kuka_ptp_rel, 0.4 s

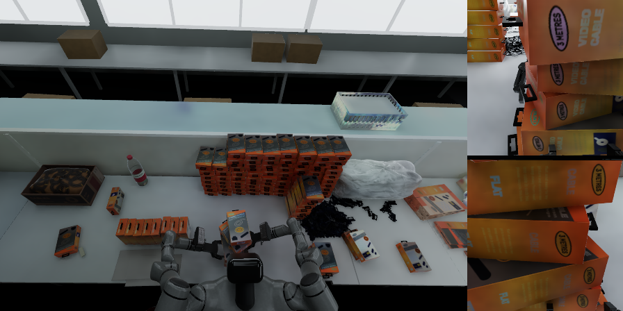R joints 39 111 -84 -26 -97 -77 62, 331 -46 65, 0 80 -60, 100 0 0, 66. L joints -31 -110 77 24 98 86 -57, 283 79 67, -1 -86 -51, -100 1 0, 66. Camera -101 65 1353, 65 -4 -76, -4 -100 3

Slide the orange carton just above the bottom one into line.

R: PTP_REL {A1 0.74, A2 0.25, A3 0.35, A4 -3.15, A5 -0.83, A6 -0.83, A7 3.46}
L: PTP_REL {A1 3.73, A2 -1.54, A3 -1.61, A4 3.45, A5 -1.71, A6 0.66, A7 -0.46}
